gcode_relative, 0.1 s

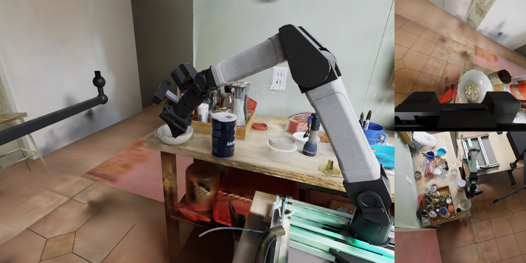R 548 113 76, 69 21 -69, 60 -71 37, 36. Camera -39 482 363, 73 -57 -38, -62 -79 0

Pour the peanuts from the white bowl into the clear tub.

G91 G1 X3.0 Y1.0 Z-4.4 A-0.1 B0.2 C0.0 S36.6
